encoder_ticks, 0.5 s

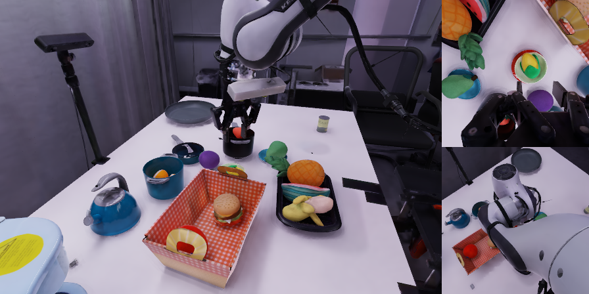R joints -1 33 -10 -100 7 135 34, 662 -116 161, 2 -2 -100, 74 67 0, 51. Camera 505 507 494, 26 -83 -50, -95 -30 -1
2042,2425,1930,910,2128,3580,2437,51

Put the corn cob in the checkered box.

2045,2463,1927,963,2147,3545,2489,51
